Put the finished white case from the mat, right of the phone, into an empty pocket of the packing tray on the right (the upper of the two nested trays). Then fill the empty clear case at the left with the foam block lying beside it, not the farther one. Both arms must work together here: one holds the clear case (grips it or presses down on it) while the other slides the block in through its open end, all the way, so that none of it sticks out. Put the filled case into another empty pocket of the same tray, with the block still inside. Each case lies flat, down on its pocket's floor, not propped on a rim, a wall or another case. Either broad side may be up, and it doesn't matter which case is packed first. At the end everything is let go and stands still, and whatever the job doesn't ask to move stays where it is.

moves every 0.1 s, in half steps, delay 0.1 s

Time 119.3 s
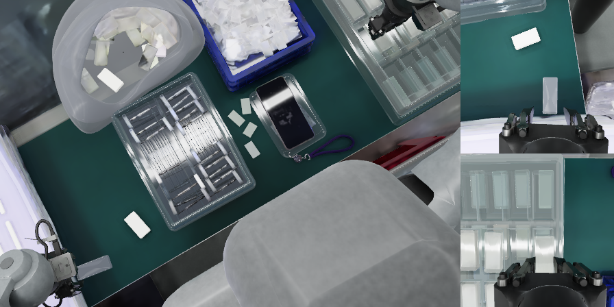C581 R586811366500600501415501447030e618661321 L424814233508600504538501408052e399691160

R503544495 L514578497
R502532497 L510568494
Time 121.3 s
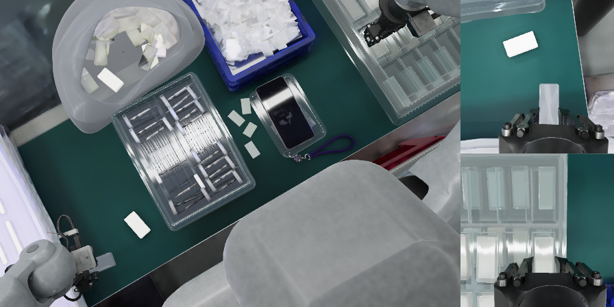C581 R586817365501600500415501447037e617665323 L430823235509600502540498408031e392690178

R433420467491528495513 L513454627503488502500
R396438452488532497510 L509468645503492502500
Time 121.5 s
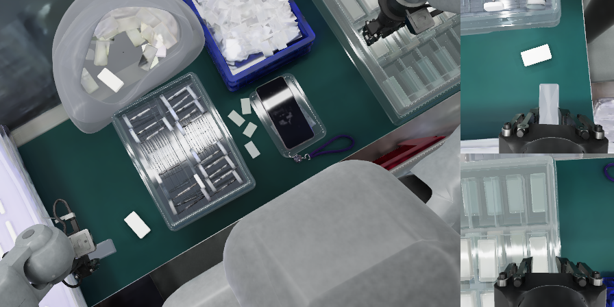C581 R583811362502600497411501454043e617661322 L432817245509600503544499410031e391689183

R380464447485536498500 L507474644502492501490
R377484436480536498500 L504476638501490503490e505462647
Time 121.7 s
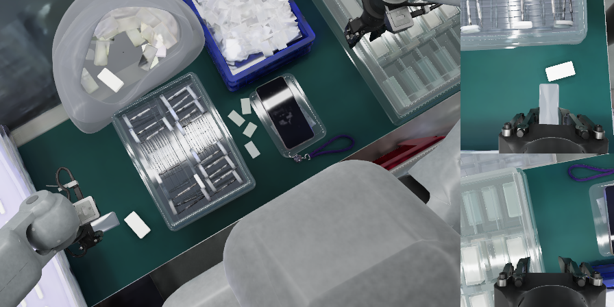C581 R571805358501600493405499467049e611657323 L434814259509600503547499412031e390688197

R381492434481534496500 L499476634502492504504
R381494434481534496500 L491482597502494504500
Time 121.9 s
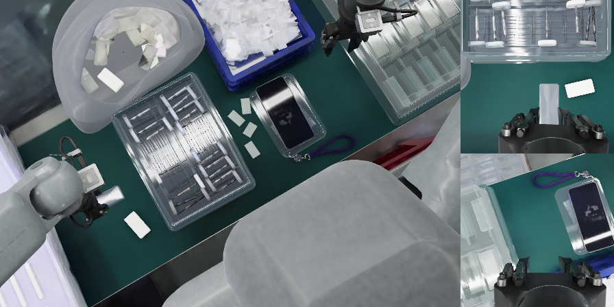C581 R559803351500599486402497482049e602654327 L436811272509599504550498413031e390685211

R381496431481532496500e426506530 L492488568501494503490e517472566
R381496434484532495500e440518527 L494494534e514468546
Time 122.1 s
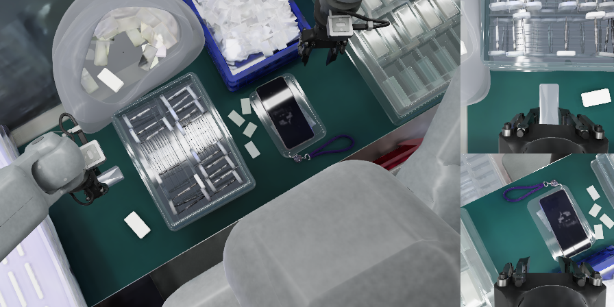C581 R547803345498598479400497496049e594654331 L435810281509600504552499414031e392682219

R374496430482534499500 L492496516502500501504
R374494430481534500500 L494500499
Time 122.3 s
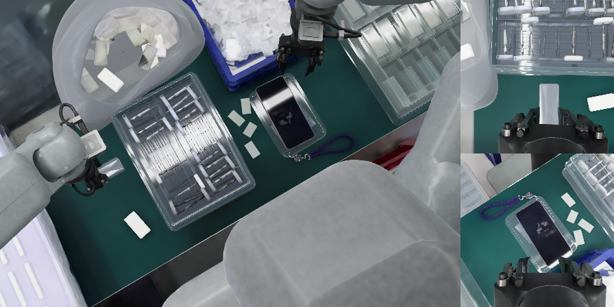C581 R534802338496596474400499510049e588655333 L435809284508600504552499415031e393680224

R378496434484534500500 Le509472520
R378496434485534502500e458530519 L499500502502500501490e514464527
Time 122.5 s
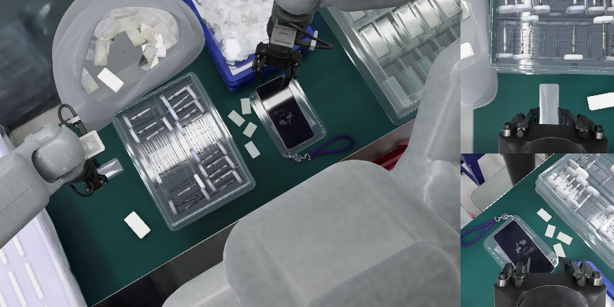C581 R521801331492595468403499523049e582657335 L435810284509600504552499415031e394678224

R376496431484534507500e471538518 L493498503
R375494428484536511500 L499500497500500500504
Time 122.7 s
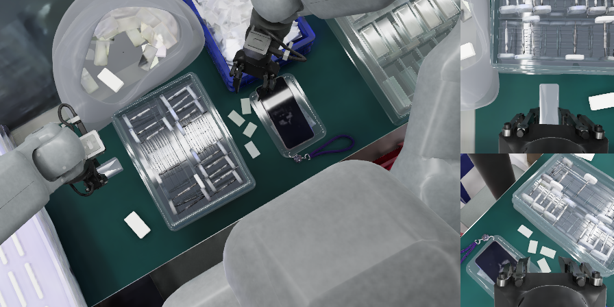C581 R509801325486593465407500536049e578659337 L435809284508600505552500415031e395676226

R376494426484536511500 Le516468528
R378496427485534510500 L500502500500500500490e521458538
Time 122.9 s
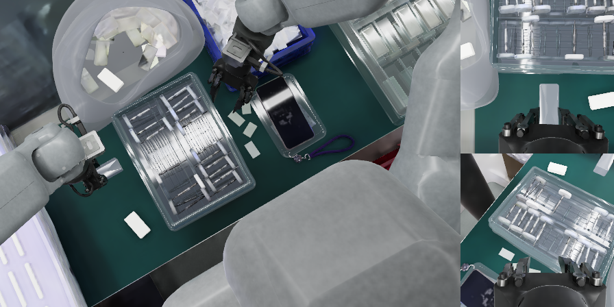C581 R496800319477590463413498549049e575662338 L435809284508600505552500415031e395675227

R378496427485534510500e474554517 L493498503
R377496424486534512500e476562516 L496500500500498500504
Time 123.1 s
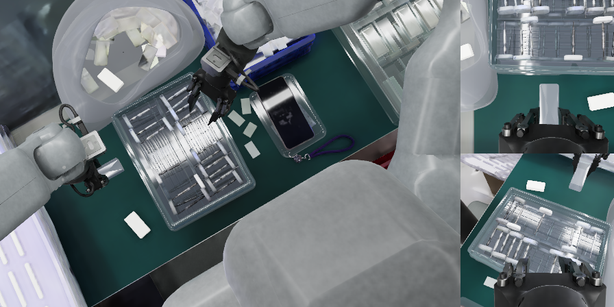C581 R484799313469587463421498561049e572666339 L435809284508600505552500414031e397672230

R375494421483536513500 Le523464532
R386496422485534510500 L497500501500498500490e527456540
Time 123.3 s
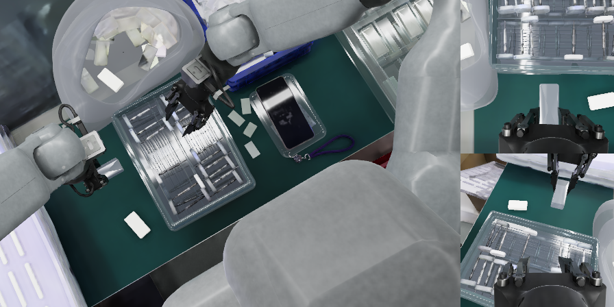C581 R471799307460584464430497571049e569672341 L435810284508600505552499415031e397671231

R389494424487532511500 L493498503
R419496440489522507500e466552506 L497500501500500500504
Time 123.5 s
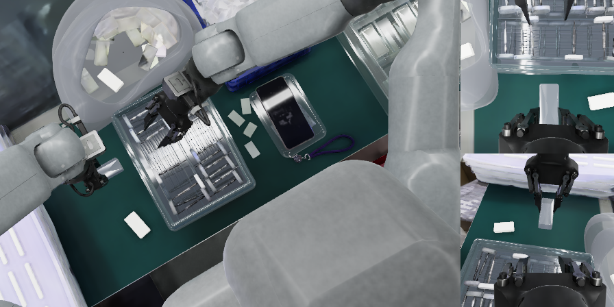C581 R459798301451581466440498580049e565677342 L435809284508600505552500415031e399667234

R448500455491512504500e476544502 Le524470530
R473502479496506502500 Le524470530
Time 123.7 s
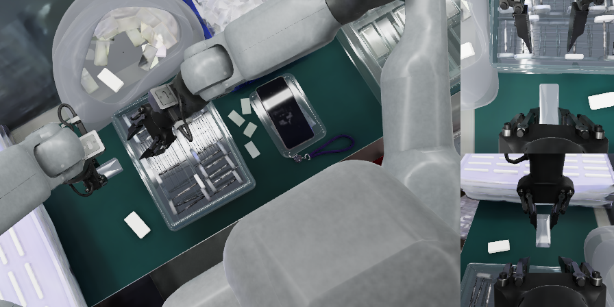C581 R452797295447578467446499584049e562681342 L435810284508600504552500415031e400667234

R490502489 L495498501501500503490
R498502496
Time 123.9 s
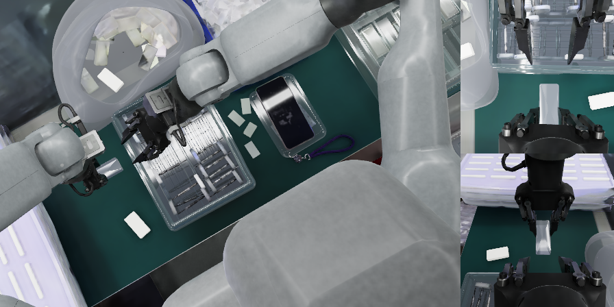C581 R449797294446578467447500585049e561683342 L434809284508600505552500414031e401664237

R499500495 L503500499500500500504
R500500496
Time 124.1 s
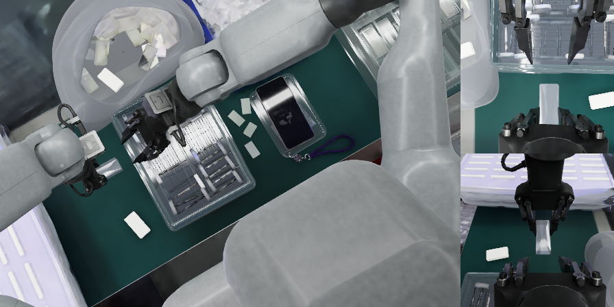C581 R449797294446578467447500585049e561684342 L434809284507600505552500415031e402664237

L502500501500500500490
hold
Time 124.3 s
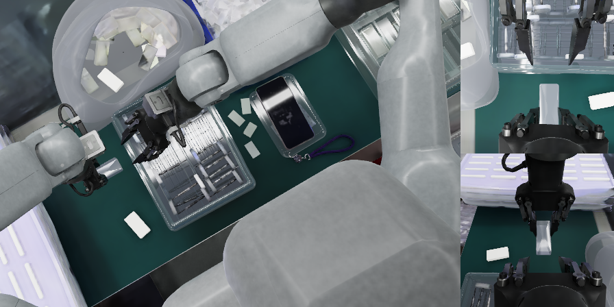C581 R449797294446578467447500585049e561684342 L435809284508600505552500415031e402664237

L500500500500500500504
hold
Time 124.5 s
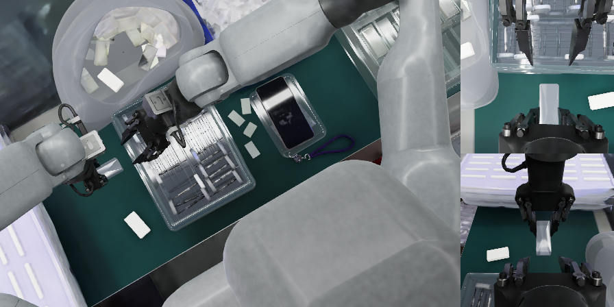C581 R449797293446578467447500585049e561684342 L435809284508600505552500415031e402664237

L500500500500500500490
R486512492
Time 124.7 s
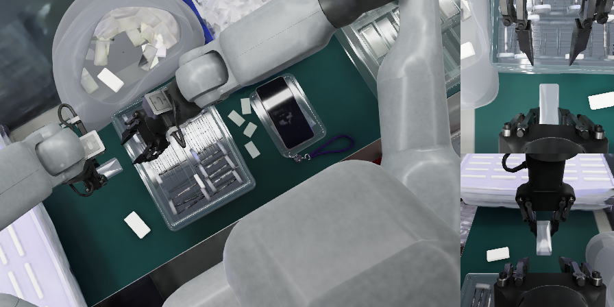C581 R449797293446578467447500585049e561684342 L434809284507600505552500415031e402664237

R472524485 L500500500500500500504
R461538476
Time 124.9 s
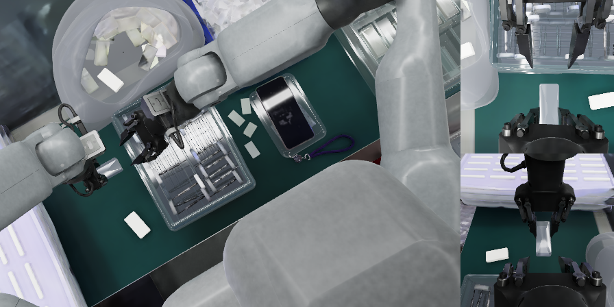C581 R448799293446578467448500585049e559685342 L435809284507600505552500415031e402663237

R458546473
R466540475 L500500500500500500490
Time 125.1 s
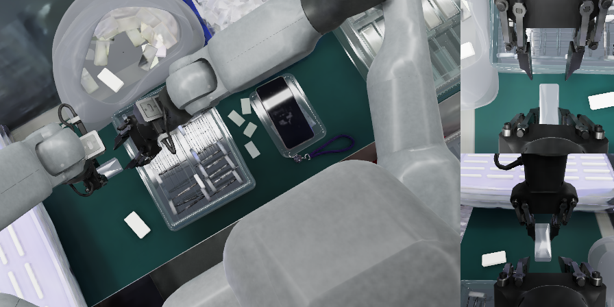C581 R444803291446578467448500585049e554688342 L435809284507600505552500415031e402663237

R476530481
R483522490 L500500500500500500504
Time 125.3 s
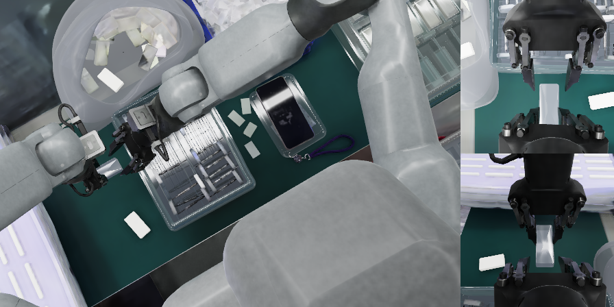C581 R441806288447578467447500585049e550691341 L435809284508600505552500415031e402663238

R486518492
R491510495499502502474 L500500500500500500490
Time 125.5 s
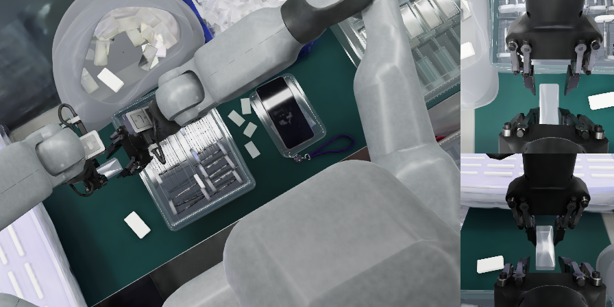C581 R439808287447578467447500585049e548693341 L435809284507600505552500415031e402663238

R496504500499502502474e504512500
R499500502500500500481 L500500500500500500504
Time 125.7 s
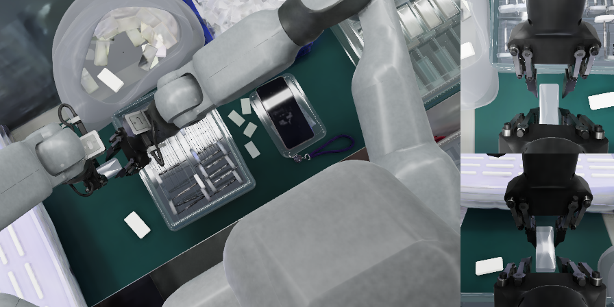C581 R438809287446577467448500585037e547694340 L435809284508600504552500415031e402663238

R502500501498500499493
R502500501500500500493 L499500502500500500490
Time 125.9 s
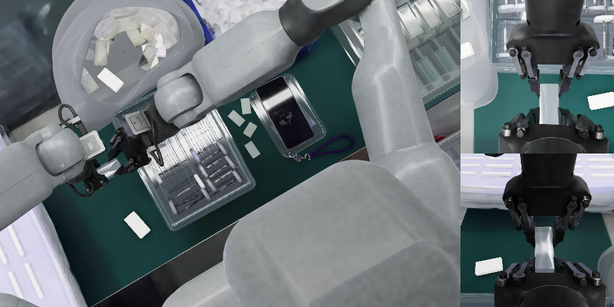C581 R438809287446577467448500585031e548694340 L435810284508600504552500415031e402663238

R502500501500500500493
L499500502500500500504
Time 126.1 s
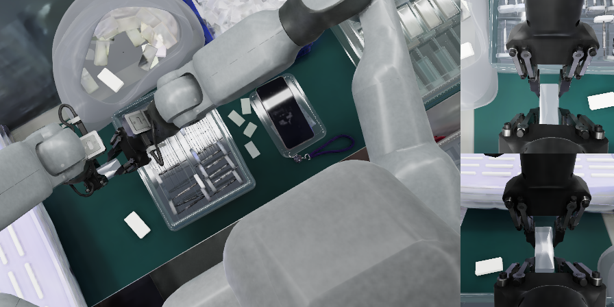C581 R438809287446577467448500585031e548694340 L435810284508600504552500415031e402663238

L499500502500500500516
L499500502500500500516
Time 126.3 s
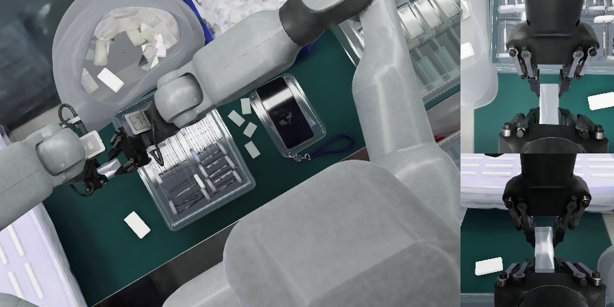C581 R439809287446577467448500585031e548694340 L435809284508600504552500415032e402663238

L500500500500500500513
hold
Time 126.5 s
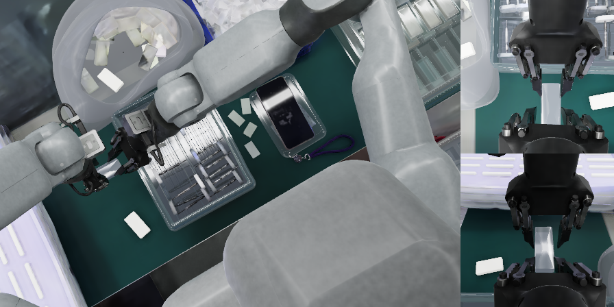C581 R439809287446577467448500585031e548694340 L434809284508600505552500415044e402663238

hold
hold
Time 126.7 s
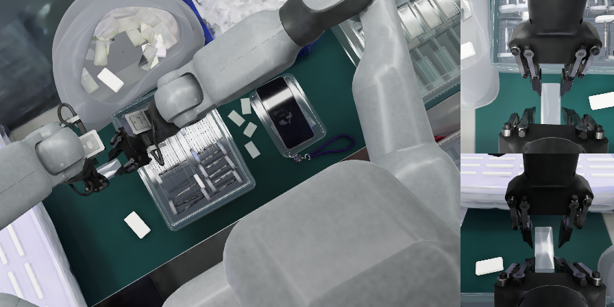C581 R439809287446577467448500585031e548694340 L434809284508600505552500415046e402663237

hold
L484486488
L468474479
L449460469
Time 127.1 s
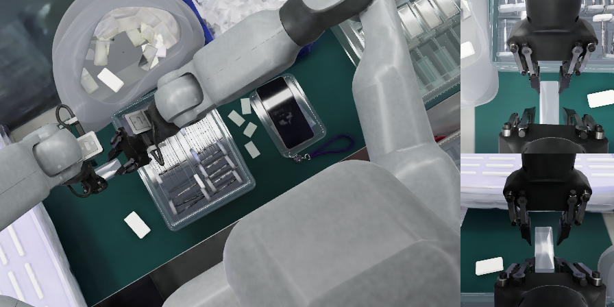C581 R439809287446577467448500585031e548694340 L433808283508600504552500414046e402662235

L442454461e501444447
L474472466503524495500e504458463
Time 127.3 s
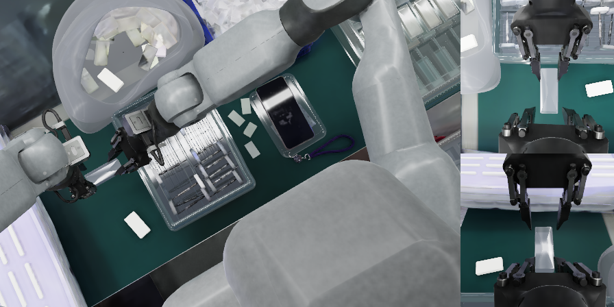C581 R439809287446577467448500585031e548694340 L428804280508600504552500414046e401658230

L510494471506548490500
L538508467506556485500
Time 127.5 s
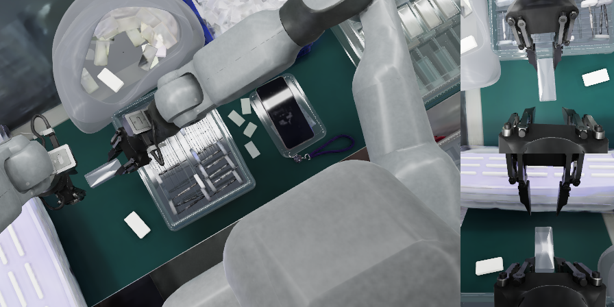C581 R439809287446577467448500585031e548694340 L426801277511599505540501408046e402654227

L543510467506558485500
L542510469504558486500
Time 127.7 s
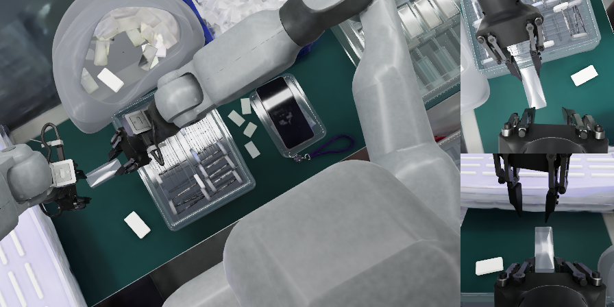C581 R439809287446577467448500585031e548694340 L430802274517598505520502402046e402654227

L536510470501558487500
L532516475499558486500e495522513
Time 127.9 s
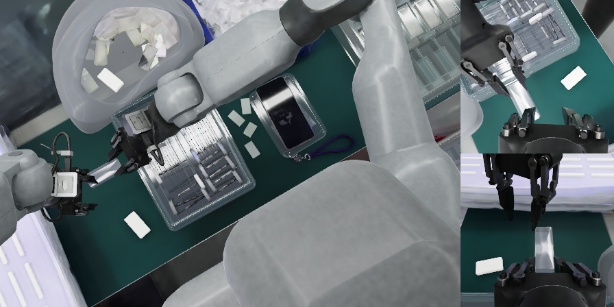C581 R439809287446577467448500585031e548694340 L434803271523597503498503400046e402654228

L525524478498558485500e491534518
L517534487496558484500
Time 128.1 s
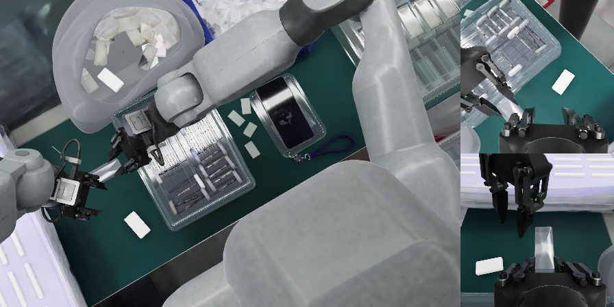C581 R439809287446577467448500585031e548694340 L438804268528596496476503403046e402656230

L510542492495560485500
L502544497496554488500
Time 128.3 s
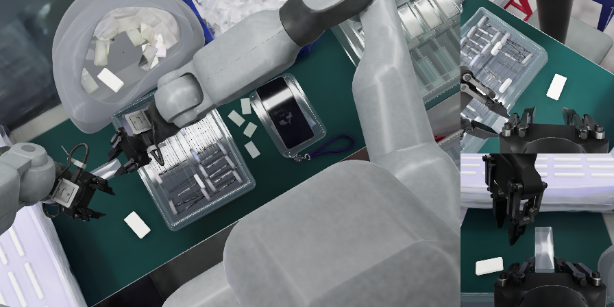C581 R439809287446577467448500585031e548694340 L440808267533594488455504411046e402660234

L501542498496550488500
L500532500496536491500e501546526
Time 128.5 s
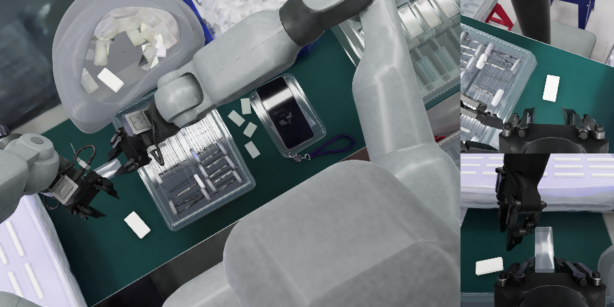C581 R439809287446577467448500585031e548694340 L440812266534592479438505422046e403665239

L501522503497524493500e497536512
L501512503499510497500
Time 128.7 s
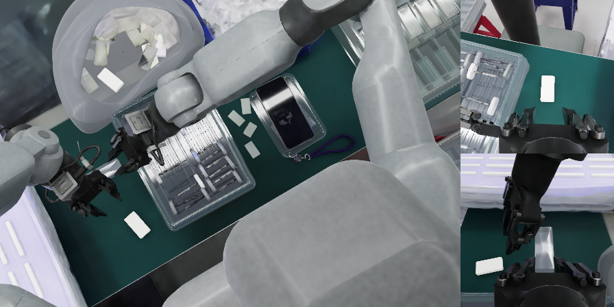C581 R439809287446577467448500585031e548694340 L440815266533591474429506430046e403669242

L501504503
hold
